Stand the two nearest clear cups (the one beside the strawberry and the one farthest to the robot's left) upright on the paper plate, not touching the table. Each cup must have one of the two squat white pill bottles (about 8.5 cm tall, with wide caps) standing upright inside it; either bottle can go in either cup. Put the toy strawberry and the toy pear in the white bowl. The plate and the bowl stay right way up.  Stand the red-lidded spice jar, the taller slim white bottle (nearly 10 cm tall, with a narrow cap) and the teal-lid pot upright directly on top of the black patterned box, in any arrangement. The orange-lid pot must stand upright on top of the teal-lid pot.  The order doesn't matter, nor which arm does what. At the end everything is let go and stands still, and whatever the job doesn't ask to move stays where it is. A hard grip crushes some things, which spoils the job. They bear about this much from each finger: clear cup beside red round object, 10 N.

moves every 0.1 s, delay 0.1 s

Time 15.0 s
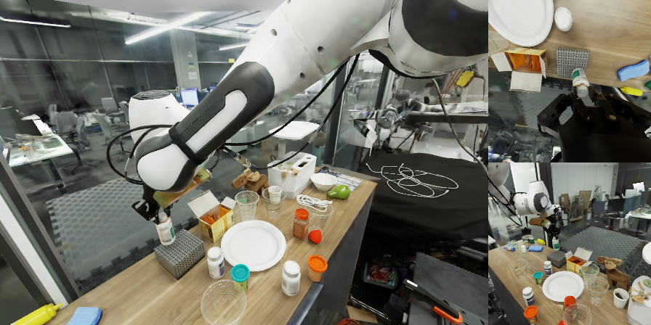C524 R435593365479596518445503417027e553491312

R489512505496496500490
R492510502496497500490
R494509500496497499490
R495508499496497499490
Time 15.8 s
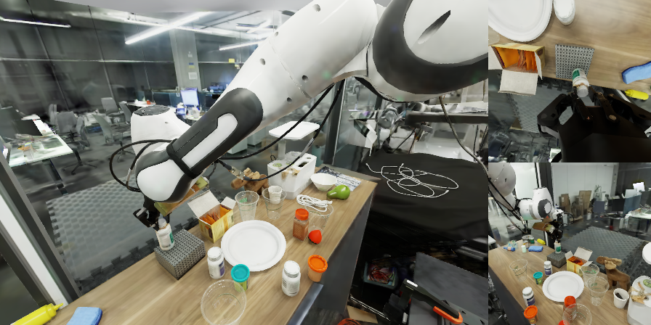C524 R433600367479596517446503416027e550497314

R496503499497498500490
R497503498497498500490
R497503498497498500490
R497503498497498500490
R497503498497498500490
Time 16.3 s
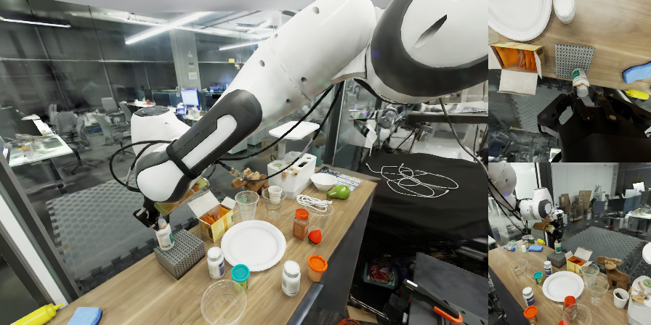C524 R433600367478596516446502416027e550498314

R497503498497498500490
R498503498497499500490
R499503498
R500503498
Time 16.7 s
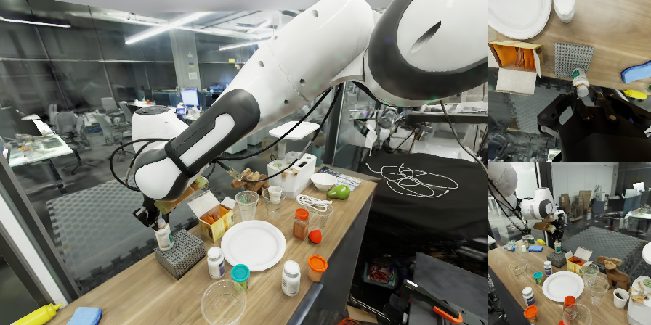C524 R432600367478597514447500415027e550499315

R500503497
R500503497
R500503497
R501503498
R501503498
R501502498500500500521
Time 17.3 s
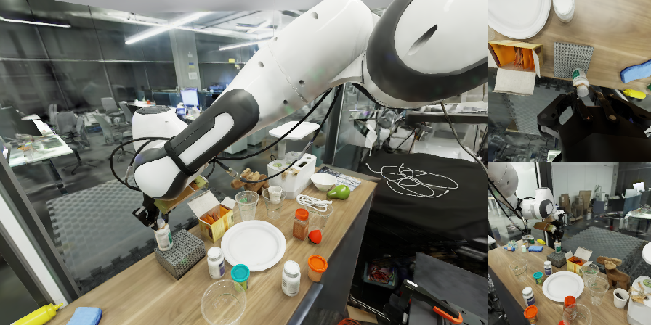C524 R432600367478597514447500415027e550499315

R501500498500500500521
R501500498500500500521
R501498499500500500514
R504487500501500500505
